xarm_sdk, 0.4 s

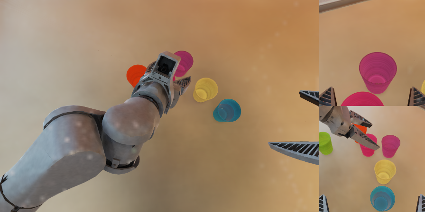R 341 -214 291, 39 46 -80, 76 -65 0, 119. L 520 -4 125, 62 -32 -72, -46 -89 -1, 102. Camera 298 61 626, 23 -5 -97, -4 -100 4
right.set_servo_cartesian([340.5, -214.0, 290.7, 179.9, -37.0, 49.9])
right.set_gripper_position(844)
left.set_servo_cartesian([520.0, -4.2, 125.2, -179.6, -43.8, -27.8])
left.set_gripper_position(722)

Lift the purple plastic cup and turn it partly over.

right.set_servo_cartesian([340.4, -213.9, 290.6, 179.8, -37.0, 49.9])
left.set_servo_cartesian([542.2, -28.9, 116.7, -180.5, -45.4, -24.5])
